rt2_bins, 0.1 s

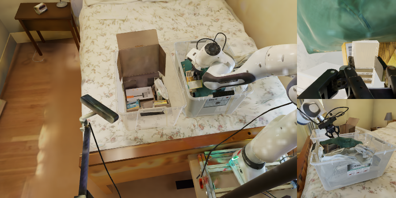R 501 226 193, 41 -1 -91, -91 1 -41, 36. Camera -293 587 1103, 57 -6 -82, -10 -99 0

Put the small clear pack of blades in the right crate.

0 128 128 128 128 128 128 108
